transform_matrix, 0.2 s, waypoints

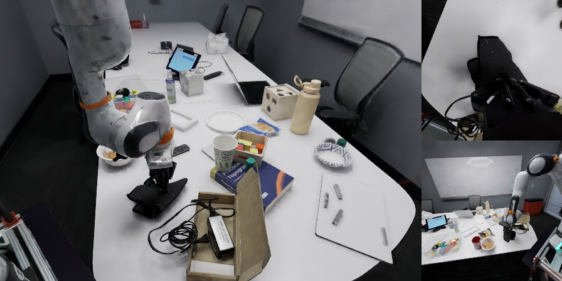R 424 125 36, -1 0 -100, 99 17 -1, 9. Camera 125 -336 634, 61 53 -59, 67 -74 3
matrix: -0.172 0.985 -0.011 0.424 0.985 0.172 0.003 0.125 0.005 -0.010 -1.000 0.036; gripper: 0.009

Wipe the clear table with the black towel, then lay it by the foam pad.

matrix: -0.206 0.979 -0.002 0.440 0.979 0.206 -0.003 0.131 -0.003 -0.002 -1.000 0.027; gripper: 0.000
